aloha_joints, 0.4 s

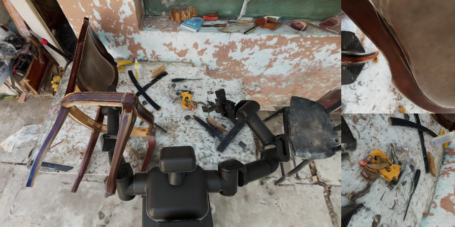R joints -45 -70 29 -113 -95 60 -12, 539 -251 171, 59 39 -71, 50 -86 -6, 108. L joints -58 26 -20 -50 62 48 51, 713 449 29, 50 44 -75, 58 -81 -9, 18. Camera -137 16 1294, 48 -1 -88, -4 -100 -2
[-1.008, 0.458, -0.345, -0.867, 1.081, 0.829, 0.886, 0.17, -0.786, -1.230, 0.506, -1.980, -1.656, 1.052, -0.203, 1.00]

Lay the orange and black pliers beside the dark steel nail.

[-1.011, 0.461, -0.340, -0.877, 1.085, 0.832, 0.894, 0.00, -0.786, -1.230, 0.506, -1.980, -1.656, 1.052, -0.203, 1.00]
